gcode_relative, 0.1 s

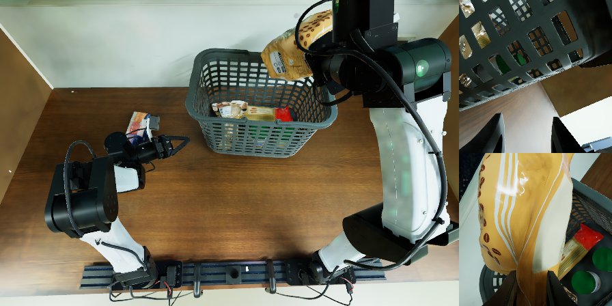R 390 -183 464, 82 -13 -56, -52 -57 -63, 23. L 369 144 181, 36 -93 2, -44 -16 88, 33. Camera -18 27 802, 48 -2 -88, -2 -100 2

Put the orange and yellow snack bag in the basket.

T1 G91 G1 X-2.2 Y13.9 Z-6.3 A1.4 B0.9 C-0.8 S0.0
T2 G91 G1 X8.1 Y7.8 Z5.3 A-0.8 B2.3 C1.6 S32.4
